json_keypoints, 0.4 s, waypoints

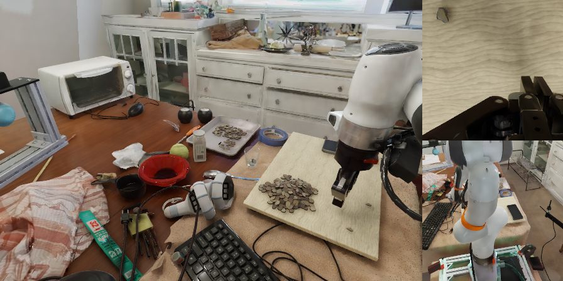R 355 8 79, 0 -3 -100, 17 99 -3, 7. Camera 382 535 501, 46 -73 -51, -85 -53 0
{"arm": {"points": [355.1, 11.4, 198.9, 352.4, -5.0, 79.3, 357.0, 21.8, 78.6]}}

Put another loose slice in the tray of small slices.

{"arm": {"points": [438.6, -116.7, 220.1, 447.8, -129.6, 100.8, 451.1, -109.8, 100.6]}}
